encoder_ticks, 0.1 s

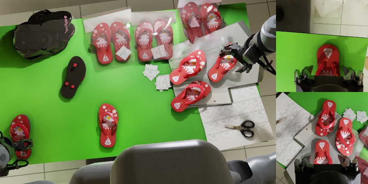R joints 72 26 -137 101 6 24 -46, 380 -355 153, -3 19 -98, 70 70 12, 76. L joints 10 9 81 -116 84 -18 20, 177 443 24, 14 -2 -99, -7 100 -3, 81. Camera 114 0 1339, 16 -2 -99, -10 -100 0
2866,2342,487,3197,2111,2318,1519,76,2162,2146,2975,732,3006,1838,2274,81

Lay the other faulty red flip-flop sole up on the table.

2866,2342,487,3197,2111,2318,1519,76,2164,2138,2979,736,2999,1843,2286,44
